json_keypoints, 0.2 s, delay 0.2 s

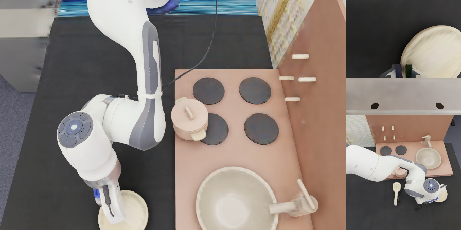R 782 -73 39, 23 8 -97, 91 32 24, 7. Camera 912 88 749, -45 -1 -89, 1 100 -1
{"arm": {"points": [754.5, -82.4, 155.8, 769.3, -77.0, 36.1, 794.3, -68.2, 42.7]}}

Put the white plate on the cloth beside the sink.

{"arm": {"points": [767.1, -81.0, 150.6, 783.7, -76.9, 31.4, 802.1, -70.6, 35.8]}}
